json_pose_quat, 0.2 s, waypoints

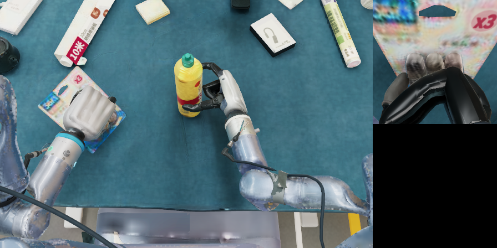R 425 0 113, 21 98 0, 98 -21 1, 96, tips -29 75 128, -37 158 129, -35 80 77, -48 80 63, -63 76 56. L 346 228 104, 21 21 -96, 82 -56 6, 72, tips 17 86 121, 32 147 133, 34 76 83, 44 79 65, 61 78 58. Camera 0 -19 849, 41 3 -91, 5 -100 -1
{"right": {"position": [0.425, 0.000, 0.113], "rotation": [0.444, -0.548, -0.448, -0.550], "gripper": 0.096, "thumb": [-0.029, 0.075, 0.128], "index": [-0.037, 0.158, 0.129], "middle": [-0.035, 0.080, 0.077], "ring": [-0.048, 0.080, 0.063], "little": [-0.063, 0.076, 0.056]}, "left": {"position": [0.346, 0.228, 0.104], "rotation": [0.042, -0.873, -0.465, -0.143], "gripper": 0.072, "thumb": [0.017, 0.086, 0.121], "index": [0.032, 0.147, 0.133], "middle": [0.034, 0.076, 0.083], "ring": [0.044, 0.079, 0.065], "little": [0.061, 0.078, 0.058]}}

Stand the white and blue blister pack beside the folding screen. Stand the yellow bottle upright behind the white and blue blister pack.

{"right": {"position": [0.425, -0.004, 0.111], "rotation": [0.441, -0.549, -0.451, -0.548], "gripper": 0.102}, "left": {"position": [0.338, 0.207, 0.105], "rotation": [0.035, -0.901, -0.395, -0.176], "gripper": 0.050, "thumb": [0.017, 0.085, 0.122]}}
